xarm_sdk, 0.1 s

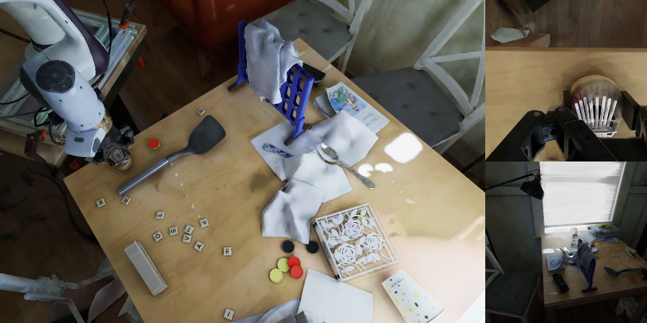R 273 -244 21, -2 2 -100, 57 82 0, 52. Camera 738 -534 820, -14 43 -89, 95 30 0
arm.set_servo_cartesian([272.9, -243.6, 21.3, 179.9, -1.7, 145.5])
arm.set_gripper_position(505)

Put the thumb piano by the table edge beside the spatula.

arm.set_servo_cartesian([285.0, -249.0, 14.6, 179.9, -0.3, 145.3])
arm.set_gripper_position(124)
